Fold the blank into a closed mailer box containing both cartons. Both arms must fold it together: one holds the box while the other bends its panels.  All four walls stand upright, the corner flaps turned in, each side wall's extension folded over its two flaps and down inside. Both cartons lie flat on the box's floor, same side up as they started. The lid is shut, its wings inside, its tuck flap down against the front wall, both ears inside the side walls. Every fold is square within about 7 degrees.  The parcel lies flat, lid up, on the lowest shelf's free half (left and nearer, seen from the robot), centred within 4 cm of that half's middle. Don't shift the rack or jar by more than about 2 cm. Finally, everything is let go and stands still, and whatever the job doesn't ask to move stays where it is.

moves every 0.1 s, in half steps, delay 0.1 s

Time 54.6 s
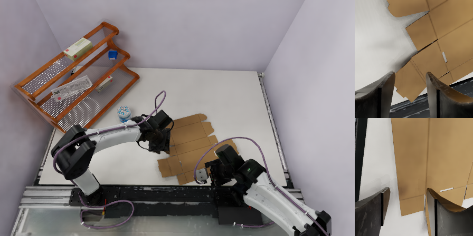C559 R555735318459589520472467590052 L497730338533592519594468491041

R496498505 L500430464501456461495
R495498503 L505434475502462463500
R495498503 L510442493505472471500
R497498502 L508446497505474475495
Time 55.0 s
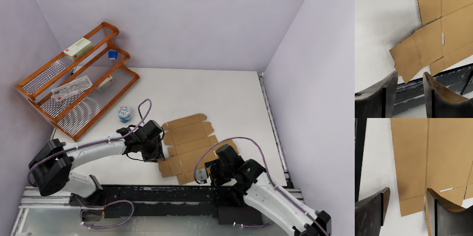C559 R555735319459589520472466590052 L494727329539589522590458510035

L510446501506478477495
L506448498506480477500
L504448499509482477500
L507448503510482479500
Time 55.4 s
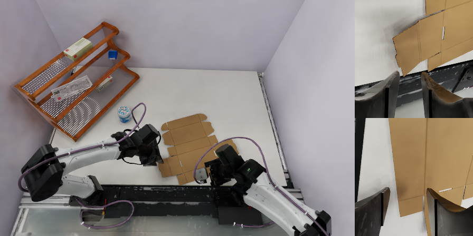C559 R554735319458589521472466590052 L492727326541588522587455518031

L507450503510484479500
L507450503510484479500
L504454507509484482500
L508454512511486483500
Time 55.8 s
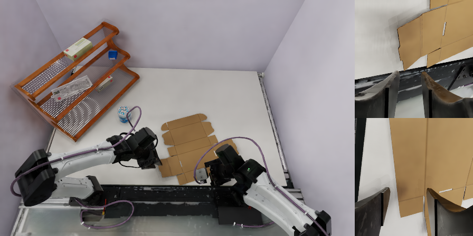C559 R554735319458588520472466590052 L491726323543587523585452524031

L511454517512490485500
L511456517512492485500
L511458517513494487500
L511458517513494487500
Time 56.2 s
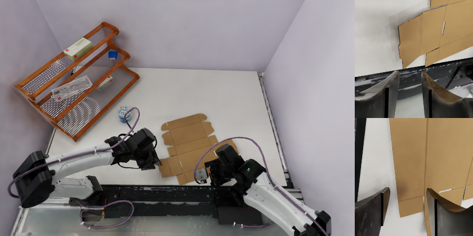C559 R554735319458588520472466590052 L491725323543587524583451526031

L510460515511496488500
L511470512508498490500
L509480511506498494500
L508486509
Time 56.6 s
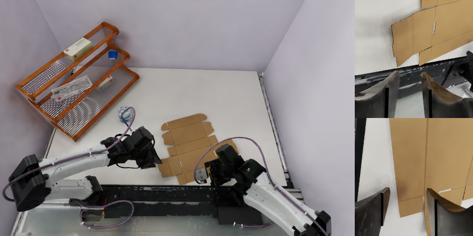C559 R554735319458588520472466590052 L491722324546584529581447526031

L507488507
L508490504
L505492504
L503496501
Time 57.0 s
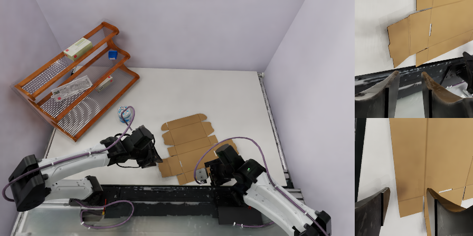C559 R554735319458588520472466590052 L492721324547583530580446526031

hold
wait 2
L496514498503500486500
L492526496507500474500
L487540492511500462500
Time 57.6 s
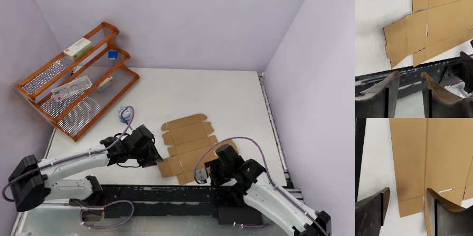C559 R554735319458588520472466590052 L493720325550581532578443525031

L486546490510500457500
L499542496508502466500
L513536501505502475500
L520534501502504484500
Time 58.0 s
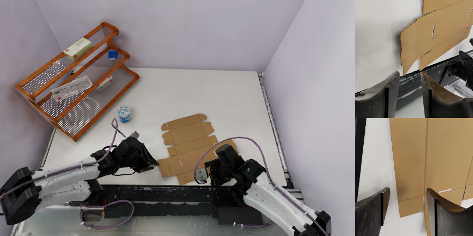C559 R554735319458588520472466590052 L489728323560571537568431523031

L516542502501504490500
L509552496498504494500
L506554494497504495500
L506540494
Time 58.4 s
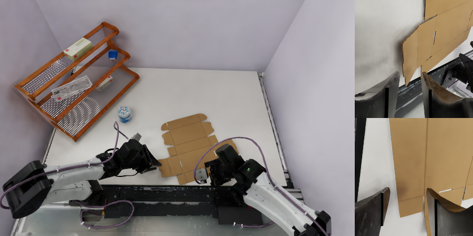C559 R554735319458588520472466590052 L491734325562569537566428521031

L504524492498502494500
L517510496498502494500
L523510499
L518514498
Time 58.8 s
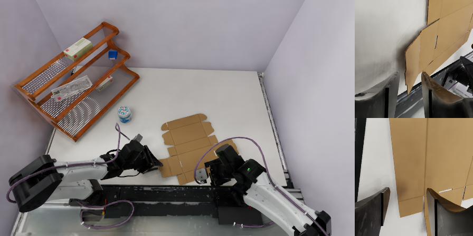C559 R554735319458588520472466590052 L493736325564567538564427521031

L523508502
L526494507
L527496508
L524498508
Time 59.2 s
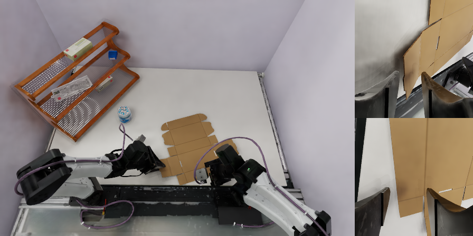C559 R554735319458588520472466590052 L496738325564568536565427522031

L515502504
L508500502502500499490
L503498501502500499490
L500496500500500500483
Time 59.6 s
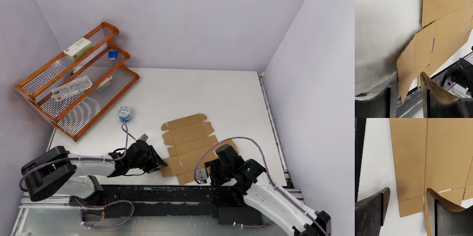C559 R554735319458588520472466590052 L498737326564568536565427522025

L500494500500500500489
L499490498500500500482
L496492498500500500489
L495496496498500501495
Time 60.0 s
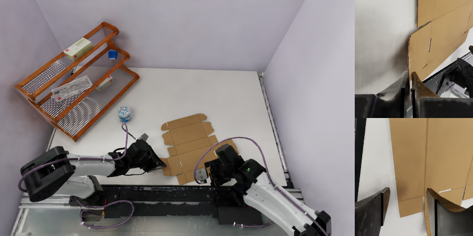C559 R554735319458588520472466590052 L499736326565567537564426521003

L495502496
L495506496
L495506496
L495506496
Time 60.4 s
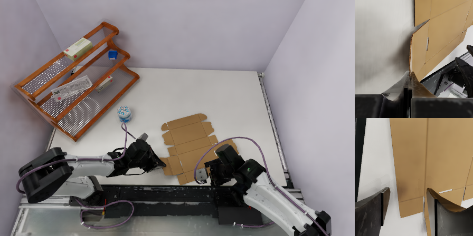C559 R554735319458588520472466590052 L499735326565566537563426521001

L495504496
L496504498
L498502497
hold
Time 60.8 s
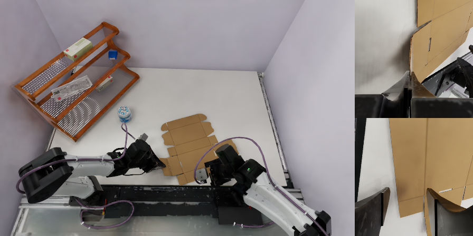C559 R554735319458588520472466590052 L498736326564567536564427522001

hold
hold
L499498503494500499500
L498496504491500497500
L499494506484502494500
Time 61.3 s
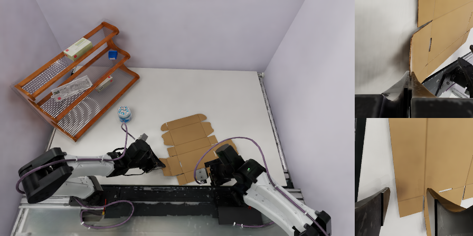C559 R554735319458588520472466590052 L498736326564568536565427522001

L499492503480502492500
L501494502477502491500
L502496496476504492500
L502502492481504496500
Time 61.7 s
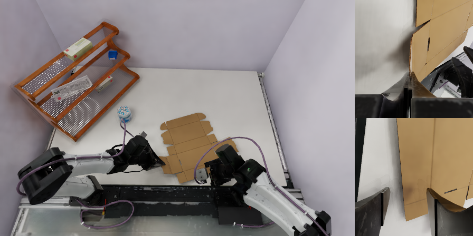C559 R554735319458588520472466590052 L498734328566568532562427528001

L502504492486504497500
L502506489490504499500
L502506492492504498500
L502506492492504498500
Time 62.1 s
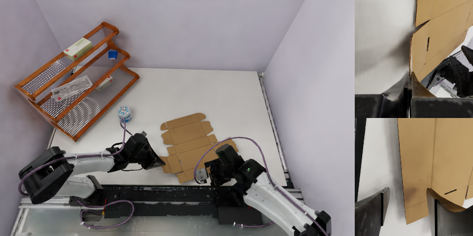C559 R554735319458588520472466590052 L498734328567568529561427531001

L500504493494504499500
L501500494
L501498497
hold
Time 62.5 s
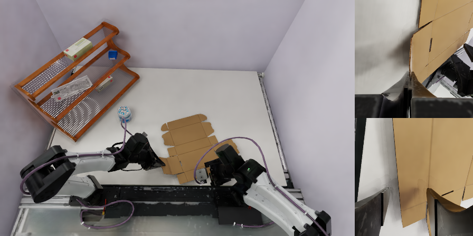C559 R554735319458588520472466590052 L498735327568569526561428532001

hold
hold
hold
R498500501506500501500 L499498506494498499500
R499500503508500502500 L499498506488498496500
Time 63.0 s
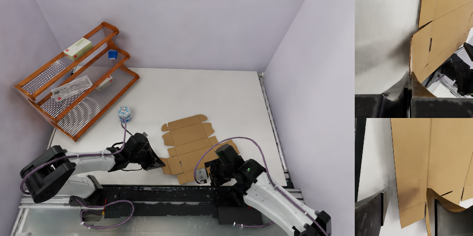C559 R554735319458588520472466590052 L498734326568569525561428532001

R501502504511500502500 L498496508482498495500
R502506506514502503500 L499496506479500494500
R502512506508502502492 L500498500483500497500
R502518506504502499492 L499500496489500498500
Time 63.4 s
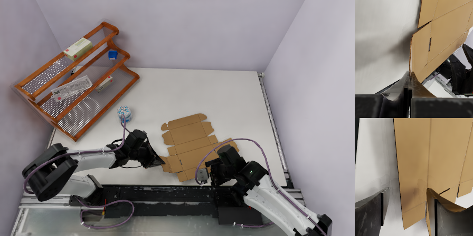C559 R554733320456586525473460587051 L498733328569569521559429538001

R499518510502502499490 L500502493494500499500
R496518512503500498495 L498504494
R497520514504500499493 L498504494
R497520517504500499495 L498504494
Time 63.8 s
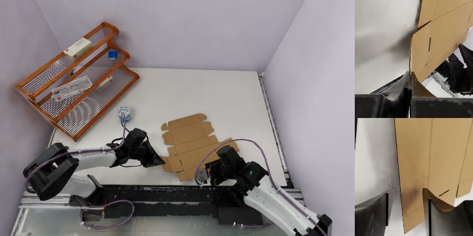C559 R554734321456586526473459587041 L498733328570569520558429539001

R497516514 L498504494
R498514511 L499504496
R497508507502498499492 L498504497
R499502506499498498492 L498504497
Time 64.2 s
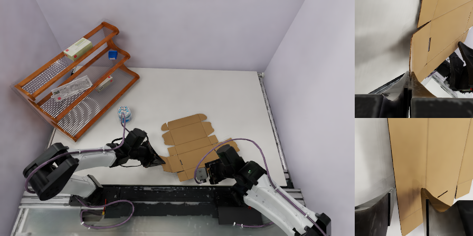C559 R553734322456586527473459587036 L498733328570568519558429540001

R498498504496498498487 L498504497
R496492505496498498492 L498504497
R493486507496498501490 L498504497
R492486510494498502494 L497506495502502503500
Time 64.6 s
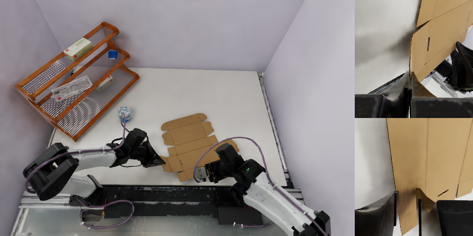C559 R554735322458587525473462588023 L498733328570568519558429540001

R490486514494498502491 L497506495
R490488514493496500493 L498506494505502504500
R490494514492496498491 L499506496508502504500
R492500513490496499494 L499504498512500504500
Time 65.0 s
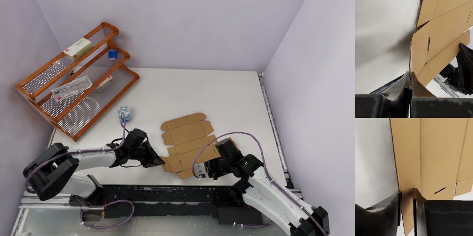C559 R553732324459589521473466590014 L497734328570569520558430540001

R493504512489496498488 L501502497514500503500
R494508509487496499491 L502500499515500504500
R497514502481496496500 L502498499517500503500
R499518496474498493500 L501498502519498504500
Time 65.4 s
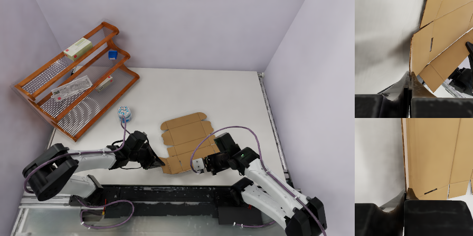C559 R552732327460590517471470591002 L497735327568570522560429537001

R499518496471500493500 L501500502521498506500
R499518496471500493500 L503500501521498506500
R501518497472500494500 L503500501521498506500
R501518497475500495500 L501500502521498506500
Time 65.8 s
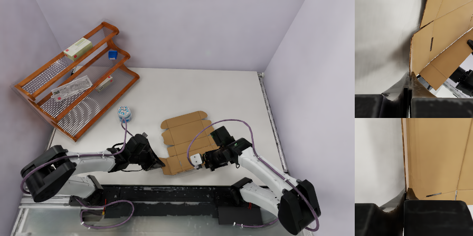C559 R552733328464593504470485594002 L498736326566569528563428530001

R501518497475500495500 L501498502521498503500
R499518496477500494500 L501498502519496504500
R503514493483500497500 L501496502514496503500
R502510492489500498500 L502496503508496502500
